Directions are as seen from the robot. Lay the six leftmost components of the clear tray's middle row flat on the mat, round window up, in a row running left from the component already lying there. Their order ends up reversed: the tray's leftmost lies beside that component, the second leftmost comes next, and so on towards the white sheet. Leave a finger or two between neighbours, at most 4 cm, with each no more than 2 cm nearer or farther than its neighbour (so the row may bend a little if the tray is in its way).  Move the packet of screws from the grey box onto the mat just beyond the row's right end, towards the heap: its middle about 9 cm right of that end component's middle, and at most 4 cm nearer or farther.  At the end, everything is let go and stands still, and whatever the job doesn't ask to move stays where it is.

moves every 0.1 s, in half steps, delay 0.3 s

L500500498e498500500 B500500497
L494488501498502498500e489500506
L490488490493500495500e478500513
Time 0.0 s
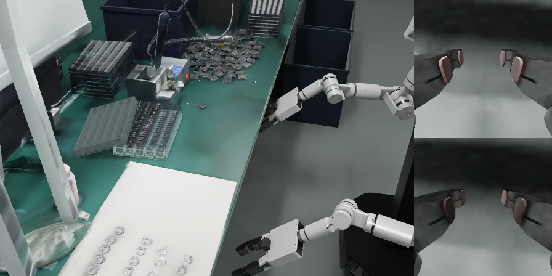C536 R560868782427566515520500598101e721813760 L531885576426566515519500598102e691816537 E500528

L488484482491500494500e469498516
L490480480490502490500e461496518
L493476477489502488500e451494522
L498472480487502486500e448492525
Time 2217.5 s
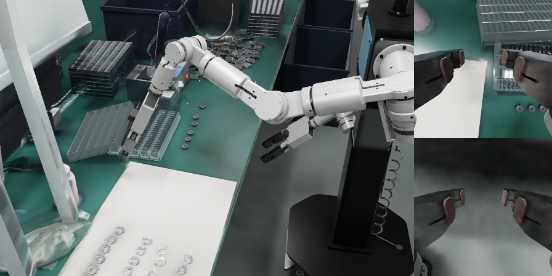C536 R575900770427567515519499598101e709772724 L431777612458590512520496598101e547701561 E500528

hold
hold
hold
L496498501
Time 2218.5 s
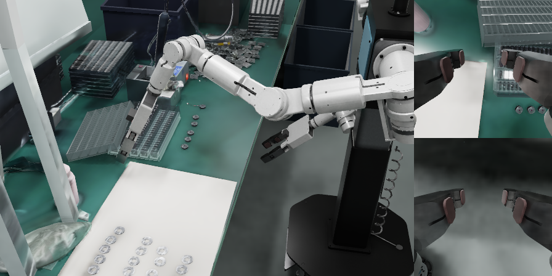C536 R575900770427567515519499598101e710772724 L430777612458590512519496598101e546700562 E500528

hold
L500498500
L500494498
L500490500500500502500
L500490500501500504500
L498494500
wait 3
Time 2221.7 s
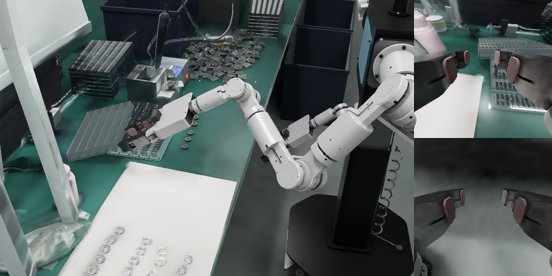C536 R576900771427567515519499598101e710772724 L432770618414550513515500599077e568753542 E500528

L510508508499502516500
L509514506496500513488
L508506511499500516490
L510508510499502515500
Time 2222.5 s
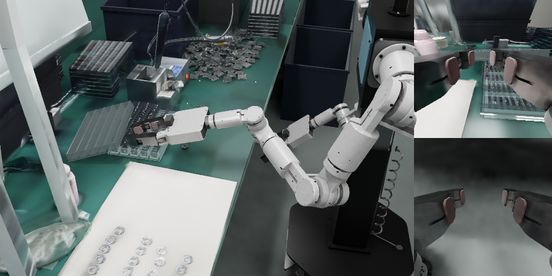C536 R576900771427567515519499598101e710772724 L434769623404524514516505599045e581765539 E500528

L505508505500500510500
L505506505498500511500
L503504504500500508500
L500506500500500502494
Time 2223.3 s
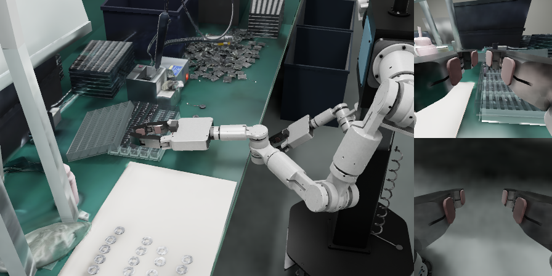C536 R576900771427567515519499598101e710772724 L436771625402513514515507599028e587768539 E500528

L500506502500500502505
L500506502
L498506500
L498504500e509506506
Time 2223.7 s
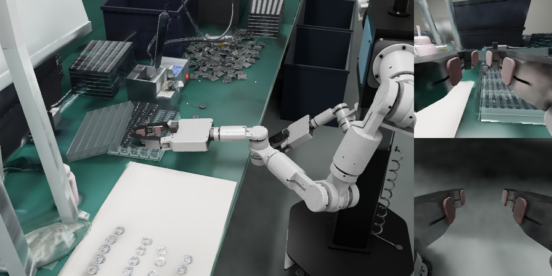C536 R576900771427567515519499598101e710772724 L436772625402512514515507599033e587769540 E500528

L500506502e511506506
L500506502500500500505
hold
hold
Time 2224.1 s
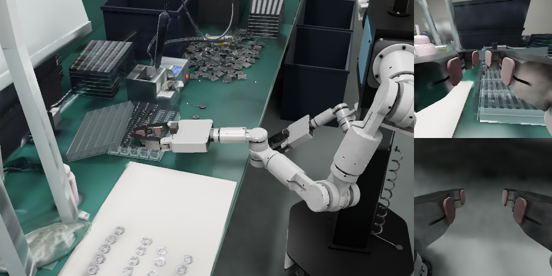C536 R576900771427567515519499598101e710772724 L436773626402512514515507599033e588769540 E500528

hold
hold
L500500498500500500505
hold
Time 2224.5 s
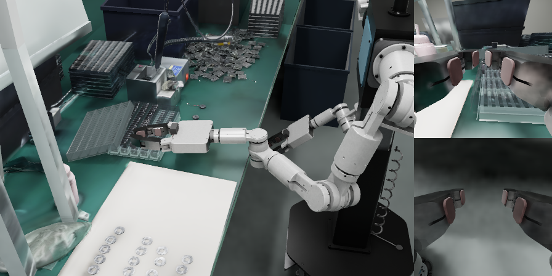C536 R576900771427567515519499598101e710772724 L436774626402512514515507599029e588769541 E500528

hold
hold
hold
L500500500500500500505
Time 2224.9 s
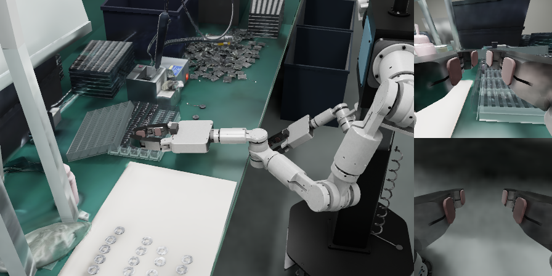C536 R576900771427567515519499598101e710772724 L436774626402512514515507599027e588769541 E500528

L500500500500500500505
hold
hold
hold
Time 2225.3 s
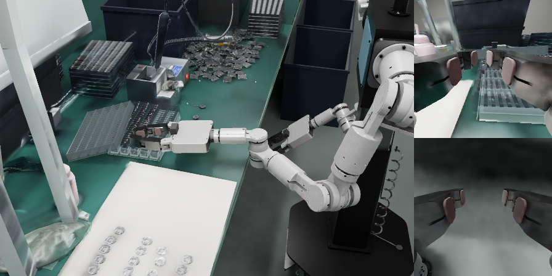C536 R576900771427567515519499598101e710772724 L436774626402512514515507599032e588769541 E500528

hold
L500500500500500500505
hold
hold
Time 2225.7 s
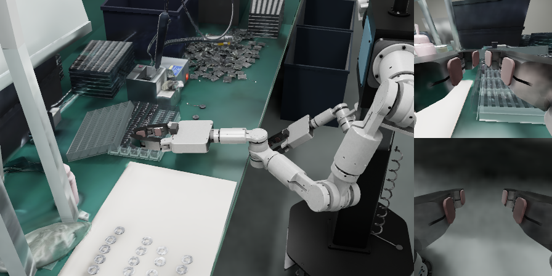C536 R576900771427567515519499598101e710772724 L436774626402512514515507599032e588769541 E500528

hold
hold
L500500500500500500505
hold
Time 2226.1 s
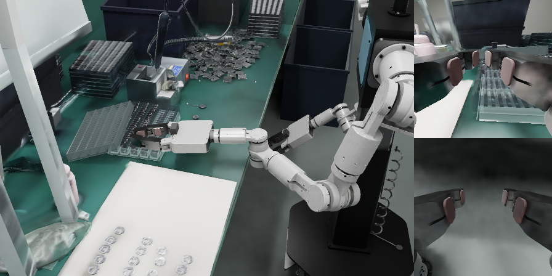C536 R576900771427567515519499598101e710772724 L436774626402512514515507599025e588769541 E500528

hold
hold
hold
L500500500500500500505
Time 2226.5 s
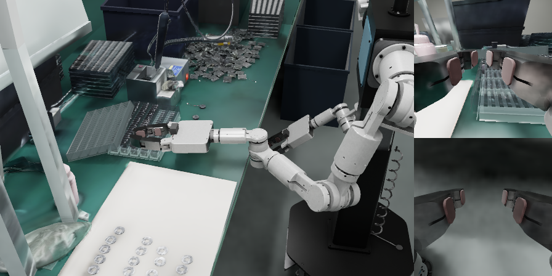C536 R576900771427567515519499598101e710772724 L436774626402512514515507599028e588769541 E500528

L502500500500500500505
hold
hold
hold
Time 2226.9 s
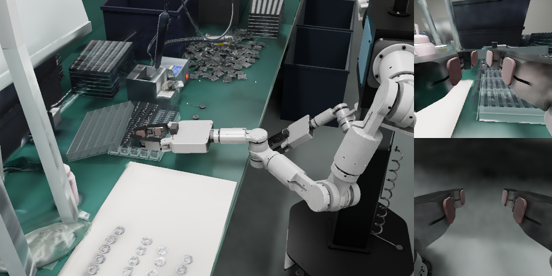C536 R576900771427567515519499598101e710772724 L436774626402512514515507599032e588769541 E500528

L500500502500500500506
L500500500500500500505
hold
hold
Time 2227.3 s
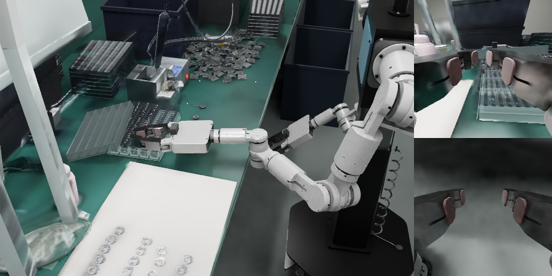C536 R576900771427567515519499598101e710772724 L436774626402512514515507599033e588769541 E500528

hold
L500500500500500500505
hold
hold
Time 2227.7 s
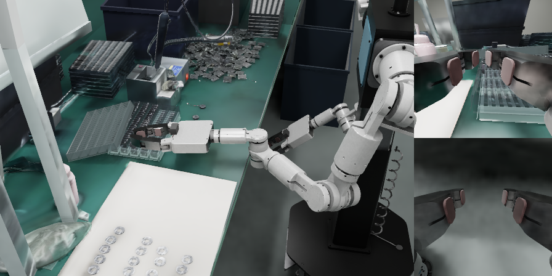C536 R576900771427567515519499598101e710772724 L436774626402512514515507599033e588769541 E500528

hold
L500500500500500500505
L500498500500500500505
hold
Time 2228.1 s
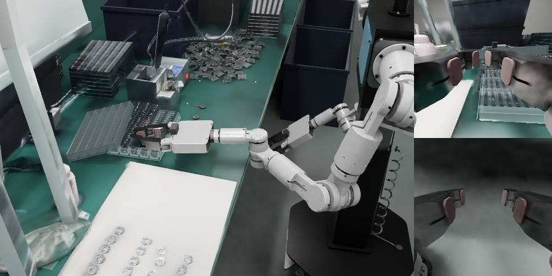C536 R576900771427567515519499598101e710772724 L436774626402512514515507599027e588769541 E500528

hold
hold
L500500500500500500506
L500500500500500500505
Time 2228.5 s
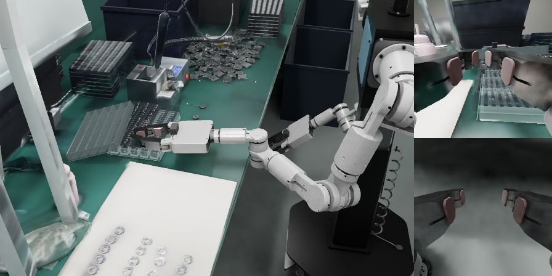C536 R576900771427567515519499598101e710772724 L436774626402512514515507599027e588769541 E500528

hold
hold
hold
L500500502500500500505
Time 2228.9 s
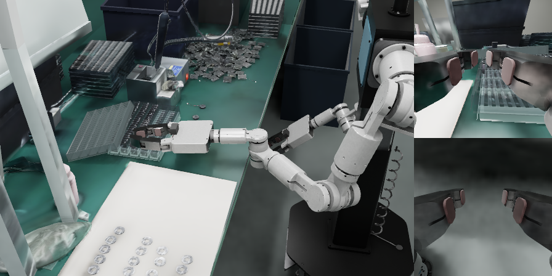C536 R576900771427567515519499598101e710772724 L436774626402512514515507599025e588769541 E500528

L501500504
L501500506
L503502506
L500504502500500500505
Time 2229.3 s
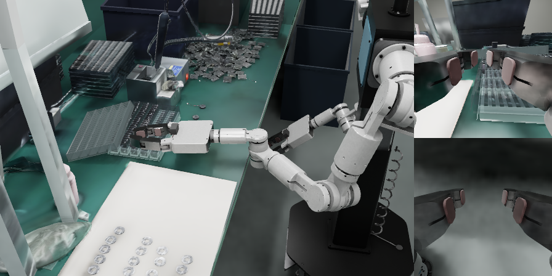C536 R576900771427567515519499598101e710772724 L436774626402512514515507599030e588769541 E500528

L500504500500500500505
L500502500
L498504500
L498506500
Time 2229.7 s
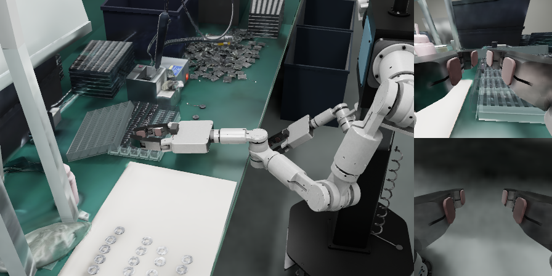C536 R576900771427567515519499598101e710772724 L436774626402511514515507599032e588769541 E500528

hold
L500500502500500500506
hold
hold
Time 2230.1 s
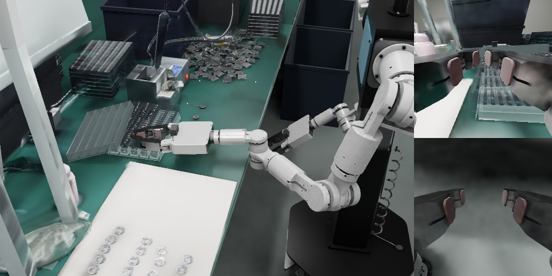C536 R576900771427567515519499598101e710772724 L436775626402512514515507599032e588769541 E500528

hold
L500500500500500500505
L500500500500500500505
hold
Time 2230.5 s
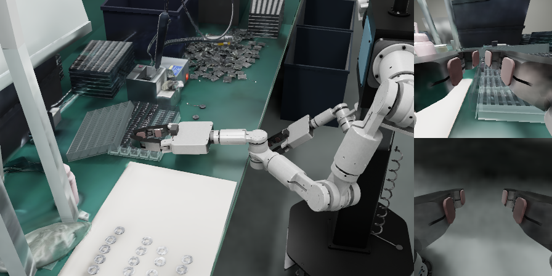C536 R576900771427567515519499598101e710772724 L436775626402512514515507599027e588769541 E500528

hold
hold
L500500500500500500505
L500500500500500500505
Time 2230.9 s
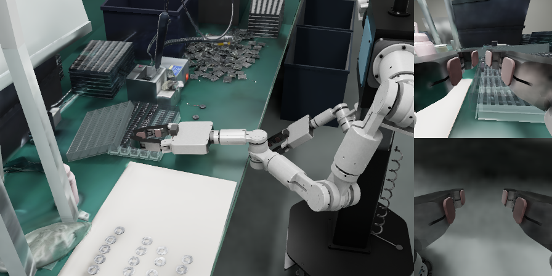C536 R576900771427567515519499598101e710772724 L436775626402512514515507599025e588769541 E500528

hold
hold
hold
L500500500500500500505
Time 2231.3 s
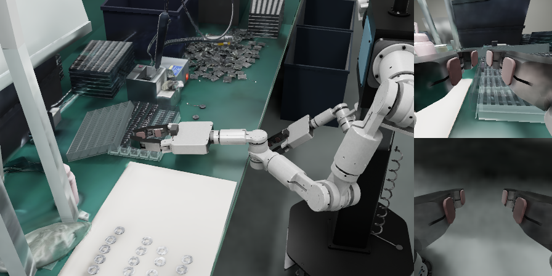C536 R576900771427567515519499598101e710772724 L436775626402512514515508599027e588769541 E500528

L500500500500500500505
hold
hold
hold
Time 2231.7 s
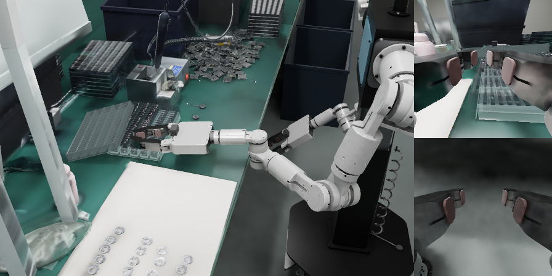C536 R576900771427567515519499598101e710772724 L436775626402512514515508599032e588769541 E500528

L500500500500500500505
L500500500500500500505
hold
hold
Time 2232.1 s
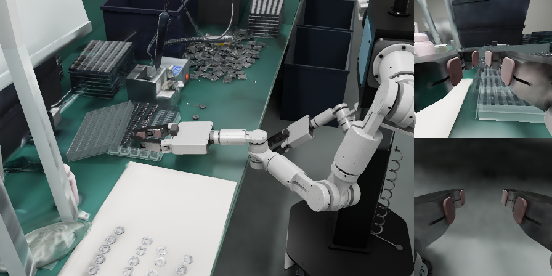C536 R576900771427567515519499598101e710772724 L436775626402512514515507599033e588769541 E500528

hold
L500500500500500500505
L500500500500500500505
hold
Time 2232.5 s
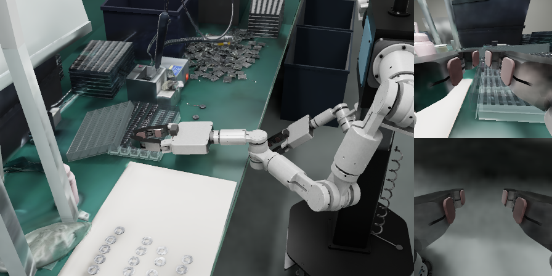C536 R576900771427567515519499598101e710772724 L436775626402512514515508599028e588769541 E500528

hold
hold
L500498500500500500505
L500500500500500500505
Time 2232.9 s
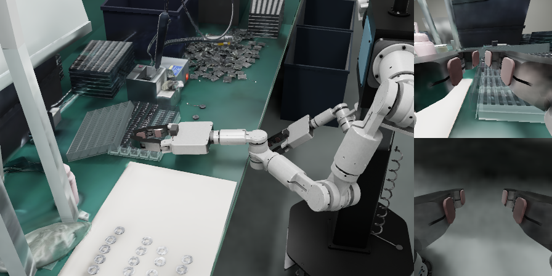C536 R576900771427567515519499598101e710772724 L436775626402512514515508599025e588769541 E500528

hold
hold
hold
L500500500500500500505
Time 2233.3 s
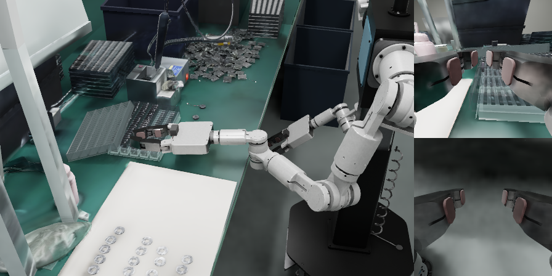C536 R576900771427567515519499598101e710772724 L436775626402512514515508599026e588769541 E500528

hold
hold
hold
hold
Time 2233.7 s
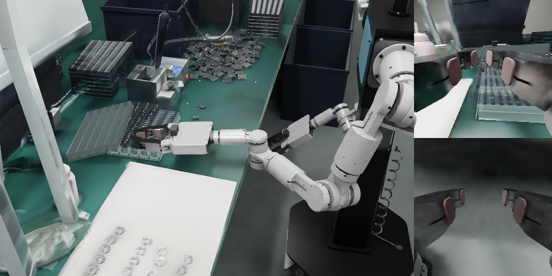C536 R576900771427567515519499598101e710772724 L436775626402512514515507599028e588769541 E500528

L500500500500500500506
hold
hold
hold
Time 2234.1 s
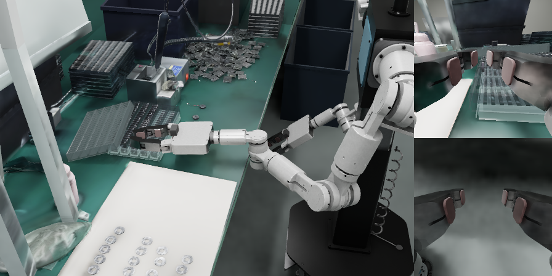C536 R576900771427567515519499598101e710772724 L436775626402512514515508599033e588769541 E500528

hold
L500498500500500500505
hold
hold
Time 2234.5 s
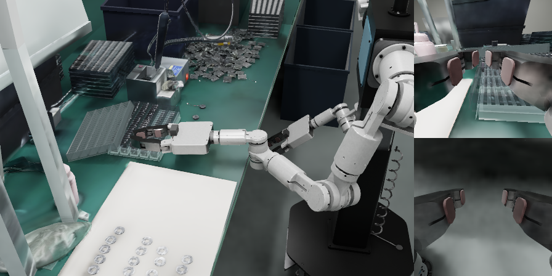C536 R576900771427567515519499598101e710772724 L436775626402512514515508599033e588769541 E500528

hold
L500502502500500500505
L500502502500500500505
hold
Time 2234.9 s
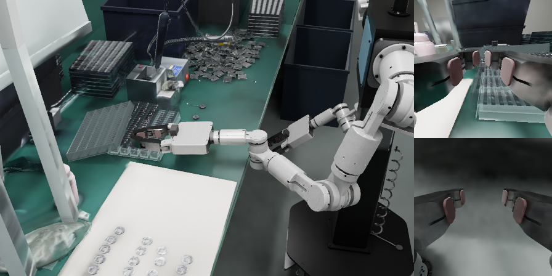C536 R576900771427567515519499598101e710772724 L436775626402512514515508599030e588769541 E500528

L500502500
L498504500
L498504502500500500506
hold
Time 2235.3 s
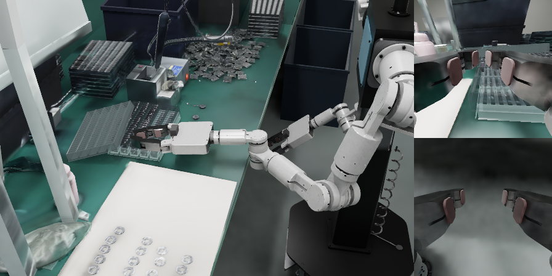C536 R576900771427567515519499598101e710772724 L436776626402512514515507599024e589769541 E500528

hold
hold
L500500500500500500505
hold
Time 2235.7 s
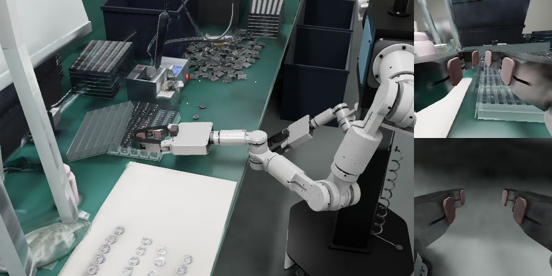C536 R576900771427567515519499598101e710772724 L436776626402512514515508599026e589769542 E500528

hold
hold
hold
L500500500500500500505
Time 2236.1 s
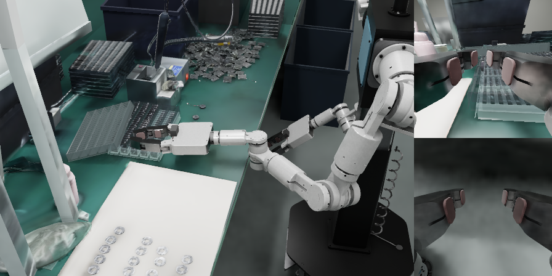C536 R576900771427567515519499598101e710772724 L436776626402512514515508599028e589769542 E500528

hold
hold
hold
hold
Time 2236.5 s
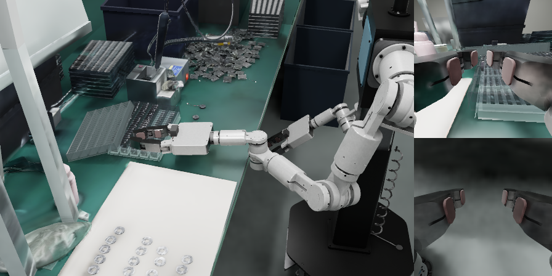C536 R576900771427567515519499598101e710772724 L435776626402512514515508599032e589769542 E500528

L500500500500500500505
hold
hold
hold
